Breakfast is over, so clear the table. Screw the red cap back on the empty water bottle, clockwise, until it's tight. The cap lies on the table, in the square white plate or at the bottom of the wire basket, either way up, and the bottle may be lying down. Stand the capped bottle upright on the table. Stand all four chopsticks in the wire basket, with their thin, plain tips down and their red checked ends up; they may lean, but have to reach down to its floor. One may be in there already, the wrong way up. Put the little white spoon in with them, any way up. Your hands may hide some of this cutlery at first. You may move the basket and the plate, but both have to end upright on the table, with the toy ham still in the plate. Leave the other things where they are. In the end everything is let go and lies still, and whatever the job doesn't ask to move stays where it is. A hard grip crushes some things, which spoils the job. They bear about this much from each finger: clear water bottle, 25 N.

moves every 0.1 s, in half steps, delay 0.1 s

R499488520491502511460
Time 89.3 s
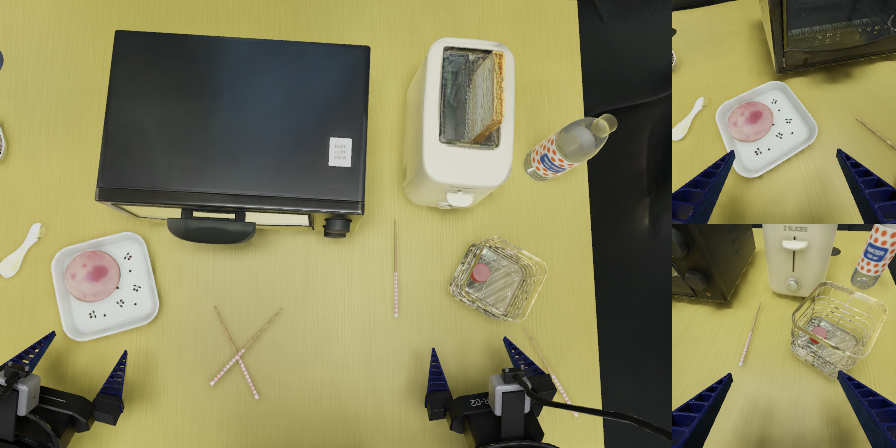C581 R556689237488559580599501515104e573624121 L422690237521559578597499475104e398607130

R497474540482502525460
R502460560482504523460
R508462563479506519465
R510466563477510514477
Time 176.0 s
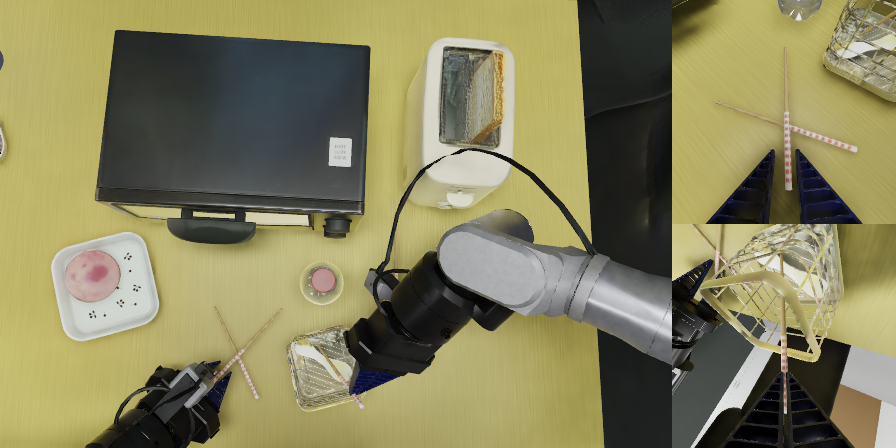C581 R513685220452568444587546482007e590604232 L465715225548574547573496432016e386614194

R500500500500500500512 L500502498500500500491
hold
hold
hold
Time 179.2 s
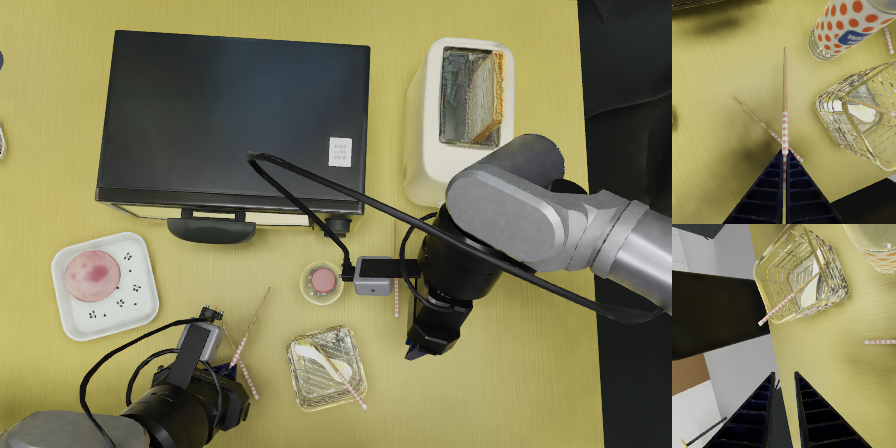C581 R531675235475578442513562577021e586588238 L472691229526592530594483471005e393605213

R499506510515466513500 L513470509492490499496e511496517
R501508510515466513500e485474507 L516470507492490499496e511496515
R499508510515468513500e485472507 L513470509492490499496
R507510511515468509500 L515468509492490497496
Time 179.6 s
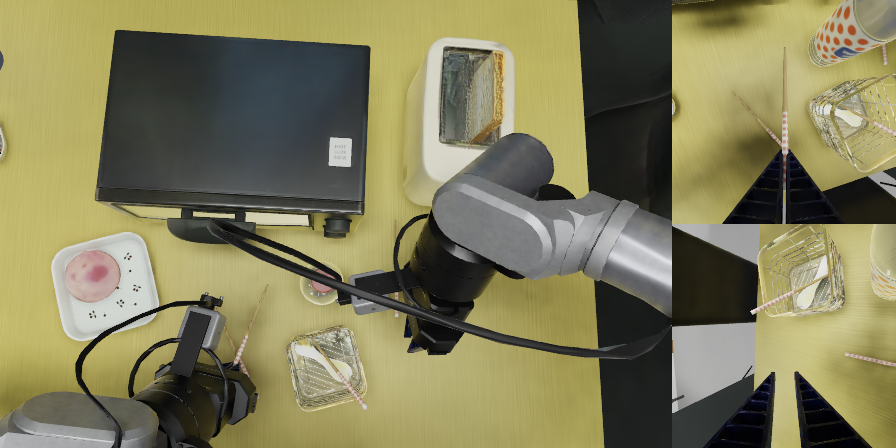C581 R532677237481582446487553584021e585586239 L474685229523594525596481481005e395604217

R502506504508480505500 L509480509496494500496
R500506504508480507500 L509482509496494500496
R501512508513472509500 L510476505492490499496
R500508506510482507500 L507480509496494500496
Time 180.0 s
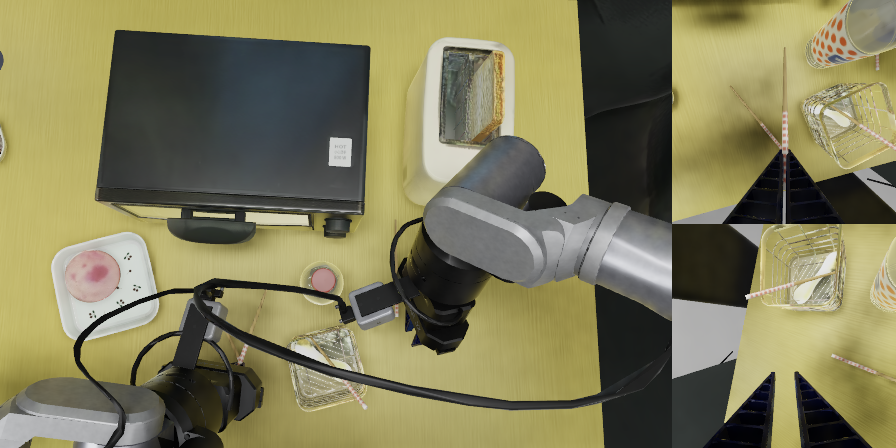C581 R533680239486585450469544584021e584585239 L476681230522595521597480488005e397602220

R498506506508480507500 L509480509496494500496
R499512510511472509500 L512476505492490499496
R496508504508480507500 L511480509496494498496
R498510504508480507500 L510480507494494498496
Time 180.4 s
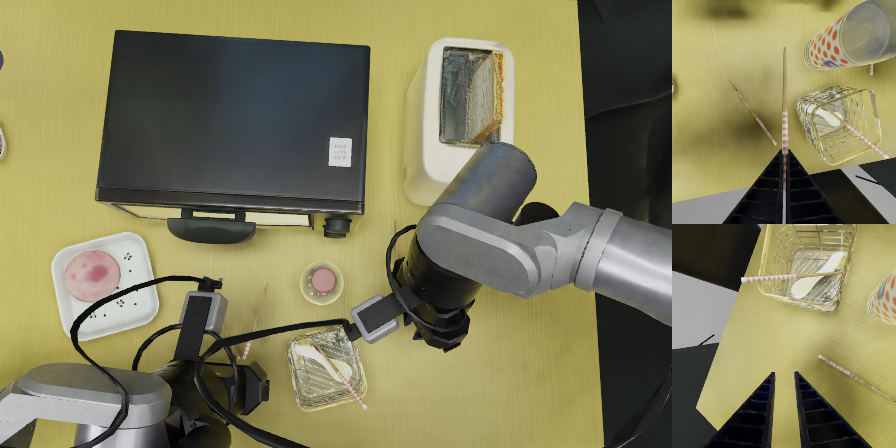C581 R533682241489588454454537581021e583585239 L478677231521596517598480495005e399600223

R499516508509472511500 L510476503490492499496
R498512502506480506500 L509480509496494500496
R498512504508480507500e496498502 L510480507496494500496
R497518508509472509500 L512476501492492499496
